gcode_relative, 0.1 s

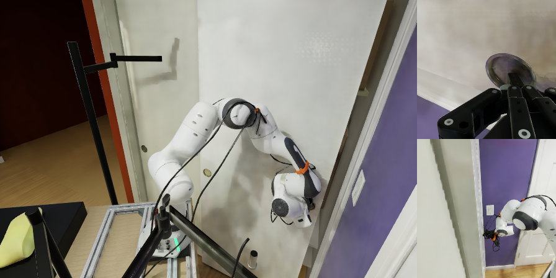R 670 66 -9, 75 43 -49, 37 34 87, 0. Camera 60 -637 747, 12 89 -44, 99 -13 0

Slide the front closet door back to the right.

G91 G1 X7.0 Y-5.7 Z0.0 A-0.1 B-0.2 C-0.3 S0.0
